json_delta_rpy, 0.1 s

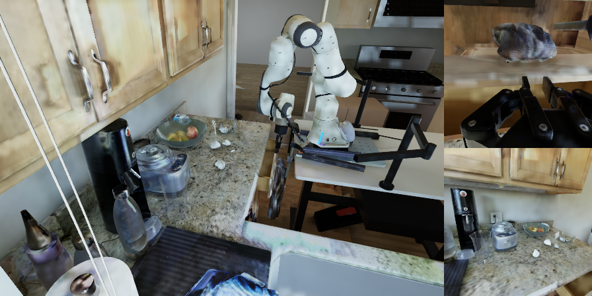R 228 23 -38, 6 16 -99, 3 99 16, 26. Camera 275 1339 751, 19 -84 -52, -98 -22 0

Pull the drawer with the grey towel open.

{"arm": {"position": {"x": 6.7, "y": -0.2, "z": -4.9}, "rotation": {"roll": -0.2, "pitch": -1.9, "yaw": -0.2}, "grip": 0.00}}
